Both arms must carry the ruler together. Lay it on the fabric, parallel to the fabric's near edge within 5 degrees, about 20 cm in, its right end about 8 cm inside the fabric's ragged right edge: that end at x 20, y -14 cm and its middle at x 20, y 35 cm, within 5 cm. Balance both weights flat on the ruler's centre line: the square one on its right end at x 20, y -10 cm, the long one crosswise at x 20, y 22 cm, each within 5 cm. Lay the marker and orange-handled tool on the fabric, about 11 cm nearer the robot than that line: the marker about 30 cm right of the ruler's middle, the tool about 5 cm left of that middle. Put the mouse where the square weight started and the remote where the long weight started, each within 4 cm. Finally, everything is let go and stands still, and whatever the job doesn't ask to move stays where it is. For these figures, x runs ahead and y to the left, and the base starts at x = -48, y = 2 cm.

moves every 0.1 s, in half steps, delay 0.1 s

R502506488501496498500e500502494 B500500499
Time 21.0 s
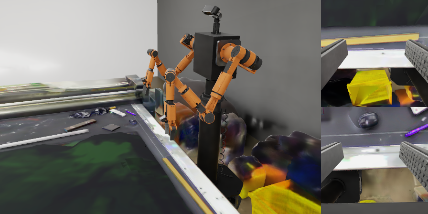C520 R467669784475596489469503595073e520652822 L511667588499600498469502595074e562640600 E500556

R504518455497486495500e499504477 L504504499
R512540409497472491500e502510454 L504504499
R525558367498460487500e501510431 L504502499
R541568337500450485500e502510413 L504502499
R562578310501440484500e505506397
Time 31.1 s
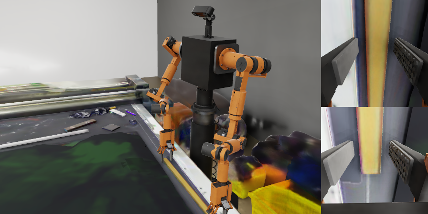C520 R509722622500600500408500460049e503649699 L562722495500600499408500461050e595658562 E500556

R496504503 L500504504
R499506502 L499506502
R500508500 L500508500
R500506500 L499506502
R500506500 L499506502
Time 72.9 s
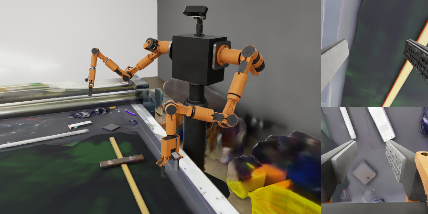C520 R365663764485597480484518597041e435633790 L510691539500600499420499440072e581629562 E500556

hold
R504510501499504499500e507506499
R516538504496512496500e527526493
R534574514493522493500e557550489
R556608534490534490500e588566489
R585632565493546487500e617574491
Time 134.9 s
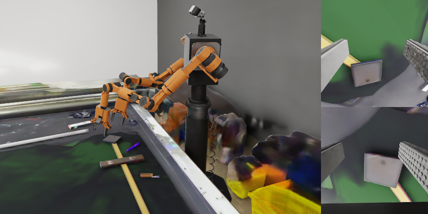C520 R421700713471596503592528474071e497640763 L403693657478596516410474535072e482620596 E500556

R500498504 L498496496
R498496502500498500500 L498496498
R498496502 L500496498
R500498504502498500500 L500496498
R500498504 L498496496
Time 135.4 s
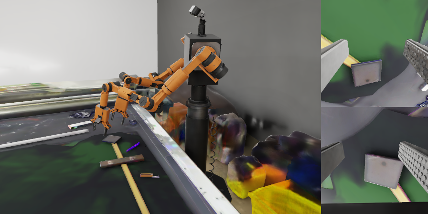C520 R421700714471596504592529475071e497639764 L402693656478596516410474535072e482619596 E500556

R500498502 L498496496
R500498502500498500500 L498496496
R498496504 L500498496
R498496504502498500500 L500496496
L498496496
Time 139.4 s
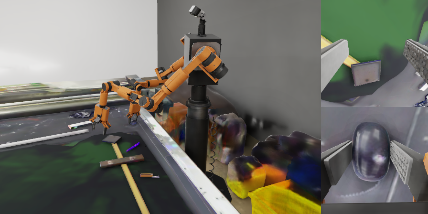C520 R443722772479594528579499561048e507644810 L402691655478596517410474535072e482619595 E500556

R500454500
R500432500
R484442494498492500490
R472462483496482498490
R480482489498488500490
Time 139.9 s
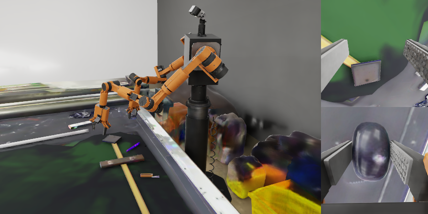C520 R442710771479594526576499565048e504641811 L402691655478596517410474535072e482619595 E500556

R494494498
hold
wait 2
R490504494498498500490e496500494
R465512477498490498490e487498480
R437522456498480498490e473494459
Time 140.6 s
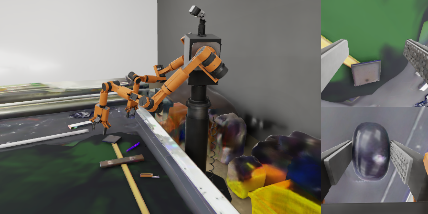C520 R438709769478595524573500569048e502640810 L402691655478596517410474535072e482619595 E500556

R414528438496472500490e465492443
R402532434498468500490e462488433
R400532433500466502490e462484427
R405528440500466504490e466482431
R419522450502470504490e472482437
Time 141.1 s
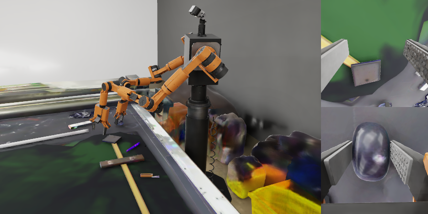C520 R415718754473595515550501586048e493637796 L402691655478596517410474535072e482619595 E500556

R439516462504478504490e477484447
R465508477502488502490e487490468
R486502492e494496488
hold
hold
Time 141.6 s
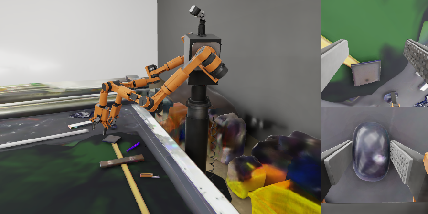C520 R404721748469594513538500592048e489634786 L402691655478596517410474535072e482619595 E500556

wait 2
R500502500
R500504500
R500506498
R500506498e510510490
R500504500e512512490
R502506500
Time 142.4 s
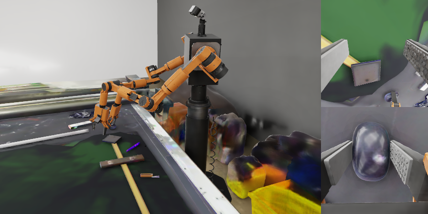C520 R403721748468594513538500593048e490635785 L402691655478596517410474535072e482619595 E500556

R500506500
R500506500
R500504500
R500500500
hold
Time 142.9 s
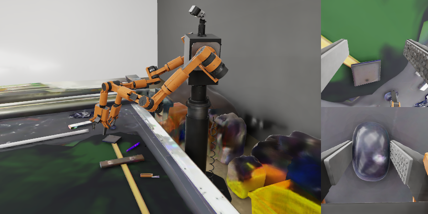C520 R403722748468594513538500593048e490636784 L402691655478596517410474535072e482619595 E500556

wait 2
R500500500500500500522
R500500500500500500522
R500500500500500500519
R500500500500500500505
hold
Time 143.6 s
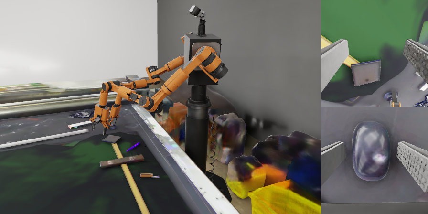C520 R403722748468594513538500593068e490636784 L402691655478596517410474535072e482619595 E500556

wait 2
R500464500
R500428500
R496418498
R498424502
R498424502
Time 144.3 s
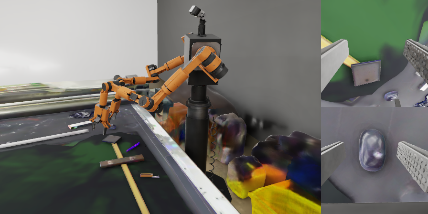C520 R404709747469594513537499593068e488633787 L402691655478596517410474535072e482619595 E500556

R498424502e492490498
R498456500e498498492
R498488498
hold
hold
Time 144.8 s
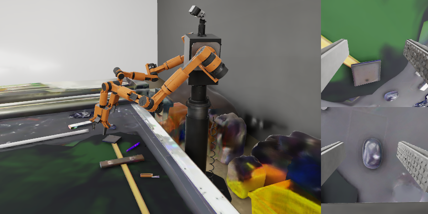C520 R403697748468594513538500593068e487631788 L402691655478596517410474535072e482619595 E500556

hold
hold
hold
hold
hold
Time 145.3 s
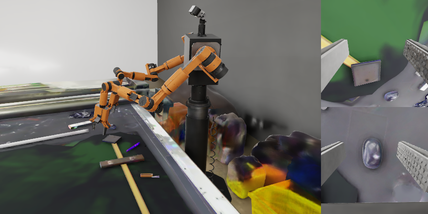C520 R403697748468594513538500593068e487631788 L402691655478596517410474535072e482619595 E500556

hold
hold
hold
hold
hold
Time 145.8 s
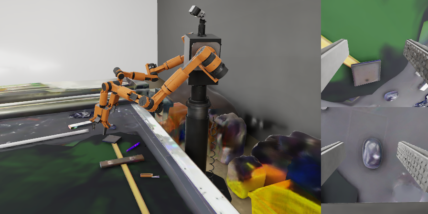C520 R403697748468594513538500593068e487631787 L402691655478596517410474535072e482619595 E500556

done
